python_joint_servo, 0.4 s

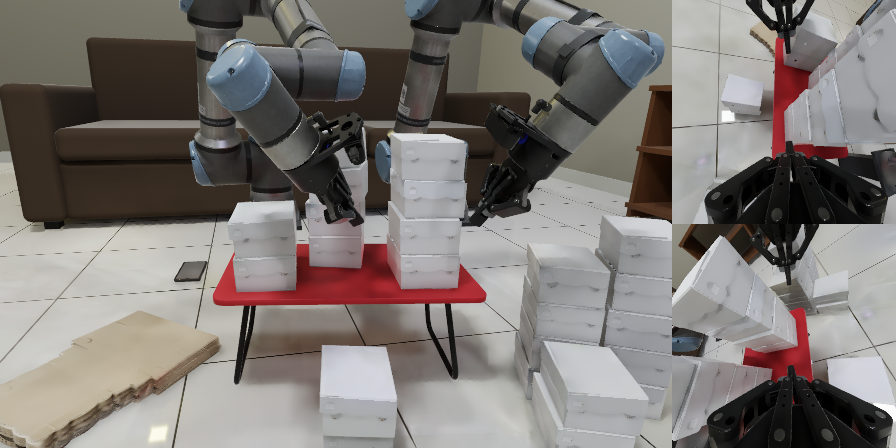R joints -77 -112 -97 -81 130 -72, 509 -98 370, -39 57 -73, 86 -6 -50, 0. L joints -80 -111 -92 -93 68 104, 526 110 372, -33 -44 -83, -94 6 34, 1. Camera 1203 -216 569, -95 12 -28, 12 99 1
right.servo_j([-1.352, -1.960, -1.686, -1.408, 2.263, -1.260])
right.gripper.move(0.000)
left.servo_j([-1.388, -1.934, -1.611, -1.620, 1.194, 1.814])
left.gripper.move(0.001)

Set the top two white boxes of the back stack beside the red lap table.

right.servo_j([-1.322, -1.911, -1.664, -1.459, 2.270, -1.232])
left.servo_j([-1.360, -1.884, -1.587, -1.700, 1.203, 1.834])
left.gripper.move(0.000)
